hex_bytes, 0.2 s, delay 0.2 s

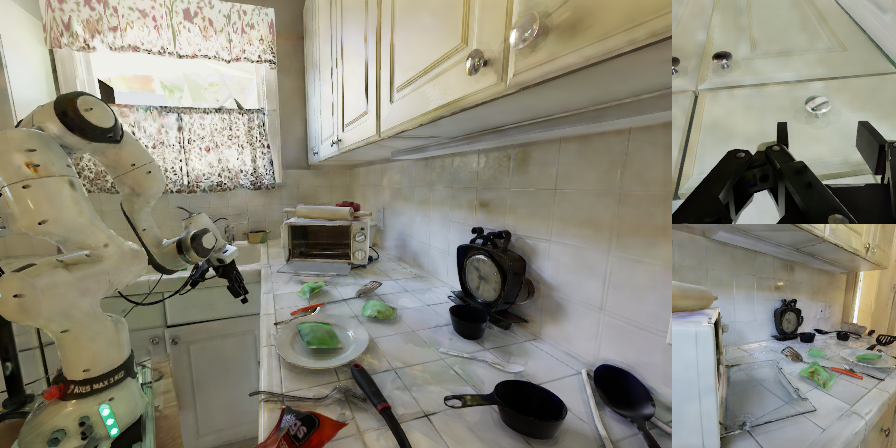R -345 413 949, 35 91 22, -26 -13 96, 54. Camera 368, 0 15 99, 100 2 0

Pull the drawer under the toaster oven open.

80F8198448077F37F9626
